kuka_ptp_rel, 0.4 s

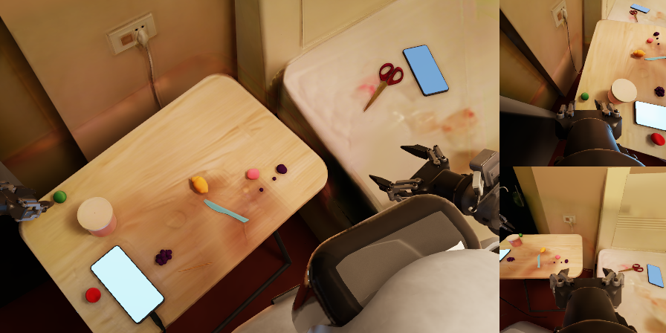R joints -117 73 72 135 23 -31 -38, 298 -340 291, 80 20 -57, 25 -97 1, 90. L joints 17 -41 15 -69 -10 30 61, 590 283 191, 25 -43 -86, -86 -50 0, 50. Camera 24 99 1187, 39 -20 -90, -47 -88 0

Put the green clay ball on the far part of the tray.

L: PTP_REL {A1 0.13, A2 -0.57, A3 0.21, A4 0.65, A5 0.01, A6 -0.19, A7 -0.33}
L: GRIP(49.3)
